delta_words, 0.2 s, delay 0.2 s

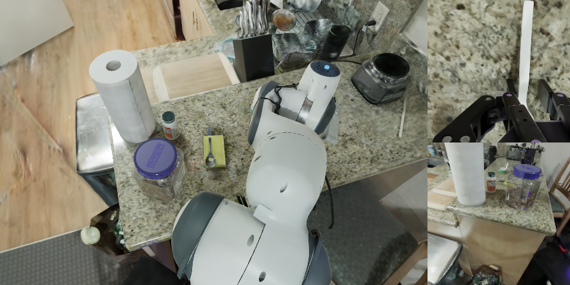R 258 788 486, 0 100 0, -33 0 -95, 32. Camera 804, 0 84 54, 100 0 0

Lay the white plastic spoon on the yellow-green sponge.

R right 2 down 4 away 3 tipaway 0 close 1
